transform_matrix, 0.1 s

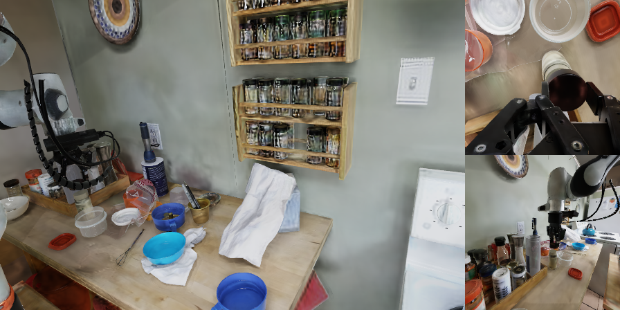R 385 341 153, 0 0 -100, -94 33 0, 47. Camera -64 -601 547, 77 53 -36, 54 -84 -8
matrix: -0.334 -0.943 -0.001 0.385 -0.943 0.334 -0.004 0.341 0.004 0.000 -1.000 0.153; gripper: 0.047

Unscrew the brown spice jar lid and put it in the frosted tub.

matrix: -0.333 -0.943 0.000 0.383 -0.943 0.333 -0.005 0.338 0.004 -0.002 -1.000 0.153; gripper: 0.007
